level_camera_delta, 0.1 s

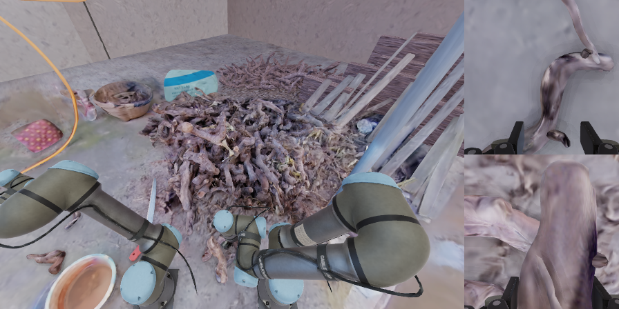R 23 934 320, 18 97 14, 69 -22 69, 67. L -940 909 484, 9 99 6, -54 10 -83, 56. Camera 1073, 0 71 70, 100 0 0

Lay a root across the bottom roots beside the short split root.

R500510501501502498460 L500500500500500500499
